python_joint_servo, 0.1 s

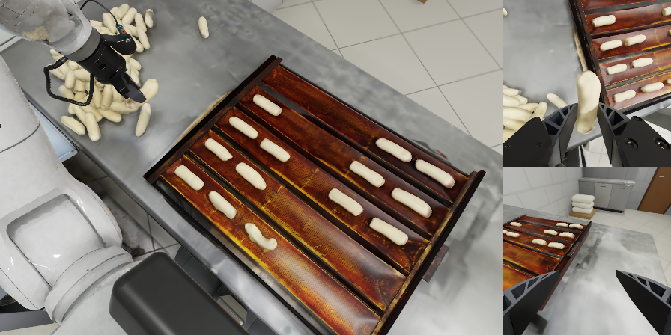R joints 11 56 -6 -129 55 32 47, 259 -418 243, 75 29 -59, 37 -93 1, 89. L joints 111 68 -35 -106 -119 -2 -53, 266 473 199, 22 -23 -95, -26 -95 17, 33. Camera 113 -13 787, 29 25 -92, 65 -76 0
right.servo_j([0.189, 0.980, -0.111, -2.246, 0.957, 0.558, 0.824])
right.gripper.move(0.089)
left.servo_j([1.943, 1.180, -0.619, -1.851, -2.080, -0.034, -0.920])
left.gripper.move(0.033)

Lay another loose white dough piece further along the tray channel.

left.servo_j([1.942, 1.184, -0.626, -1.853, -2.088, -0.028, -0.919])
left.gripper.move(0.030)
